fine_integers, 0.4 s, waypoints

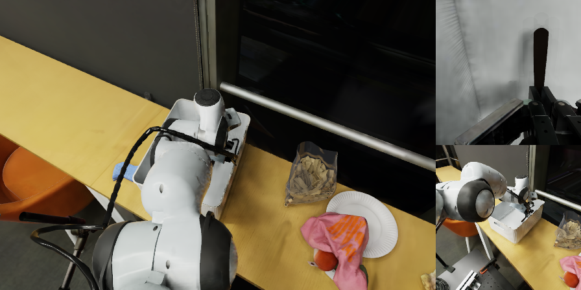R 772 249 53, 19 2 -98, -2 100 1, 10. Camera 231 -3 918, 53 24 -81, 41 -91 -1
77224,24938,5344,-291,29529,197,967

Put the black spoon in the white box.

78230,25455,4328,-45,29372,44,44
